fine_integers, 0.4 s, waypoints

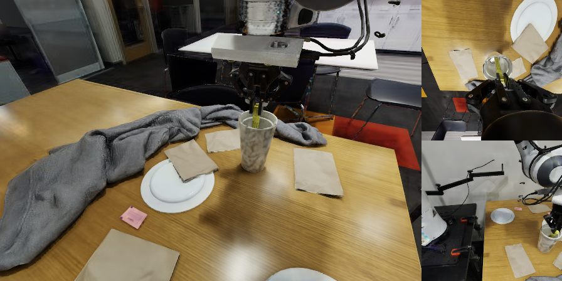R 597 -74 165, 2 -9 -100, 100 4 1, 17. Camera 483 348 396, 40 -69 -60, -88 -47 -5
59739,-7351,16530,21214,22093,-840,1698

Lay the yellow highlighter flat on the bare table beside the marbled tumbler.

58484,-7028,27960,25062,17850,-1304,0
